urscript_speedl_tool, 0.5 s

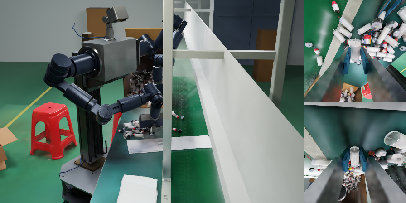R -5 823 1728, -10 84 52, -98 0 -20, 19. L 32 717 1851, 0 100 1, -88 0 -48, 19. Camera 842, 0 34 94, 100 0 0

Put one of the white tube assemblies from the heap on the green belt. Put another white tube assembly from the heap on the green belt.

speedl(in_tool([0.000, 0.000, 0.000, 0.00, 0.00, 0.00]), a=5) # right
rq_move(226) # right
speedl(in_tool([0.023, -0.033, -0.017, 0.01, 0.02, -0.04]), a=5) # left
rq_move(238) # left
